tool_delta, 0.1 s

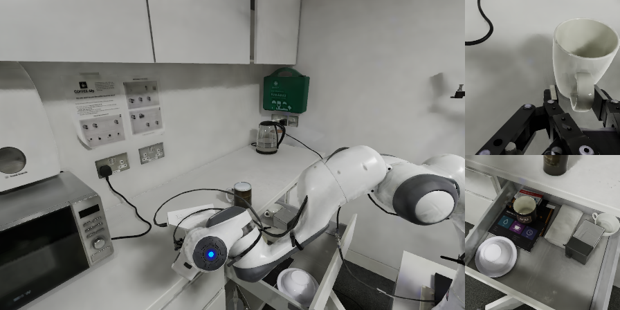R -147 545 627, -28 55 79, 94 0 33, 40. Camera 612, -1 36 93, 100 2 0

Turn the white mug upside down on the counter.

R507508495498534500501
